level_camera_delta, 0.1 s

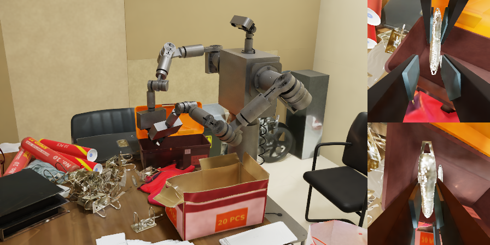R -165 775 1895, 0 100 0, 82 0 58, 15. L -133 765 1838, -40 77 50, 78 0 63, 30. Camera 934, 0 34 94, 100 0 0

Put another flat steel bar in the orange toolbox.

R500500500500500500485 L509484463496486495501
